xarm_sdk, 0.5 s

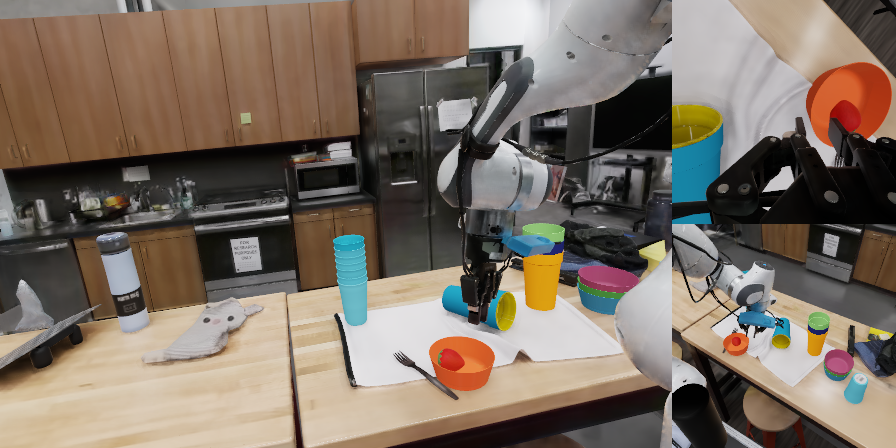R 397 15 94, -11 21 -97, -48 84 24, 31. Camera -207 435 494, 94 -23 -25, -27 -96 -10
arm.set_servo_cartesian([397.4, 14.8, 94.2, 166.2, 0.4, -150.4])
arm.set_gripper_position(300)

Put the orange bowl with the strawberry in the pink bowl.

arm.set_servo_cartesian([397.4, 16.4, 95.4, 165.7, -0.1, -150.3])
arm.set_gripper_position(309)
